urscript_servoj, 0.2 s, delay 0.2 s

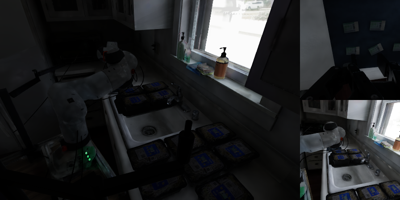R joints 1 80 81 -77 -71 98 -78, 462 544 48, -13 6 -99, -43 -90 1, 40. Camera -92 -675 673, 54 66 -53, 78 -63 0
servoj([0.0240, 1.3923, 1.4077, -1.3474, -1.2312, 1.7127, -1.3562])
rq_move(140)

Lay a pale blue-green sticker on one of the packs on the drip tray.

servoj([0.0926, 1.4120, 1.3811, -1.2645, -1.2339, 1.7202, -1.3981])
